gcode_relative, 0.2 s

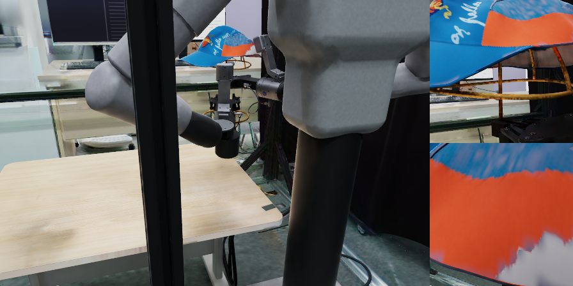R 424 82 315, 89 46 0, 46 -89 0, 4. L 375 103 266, 93 -33 13, -34 -94 1, 43. Camera -570 431 513, 89 -28 -37, -30 -96 1

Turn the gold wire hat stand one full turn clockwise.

T1 G91 G1 X0.0 Y0.0 Z0.0 A0.0 B0.0 C0.0 S0.0
T2 G91 G1 X19.1 Y-4.4 Z-1.7 A0.0 B0.0 C0.0 S43.0
